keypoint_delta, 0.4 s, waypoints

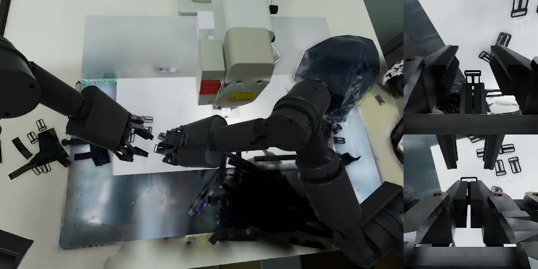R -44 547 125, -53 84 11, 20 0 98, 3. L -95 560 137, 41 91 -9, 21 0 98, 34. Camera 640, 9 95 29, 100 -9 0

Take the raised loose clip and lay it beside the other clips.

R500500500501500504499500496 L520502495501500503498500495
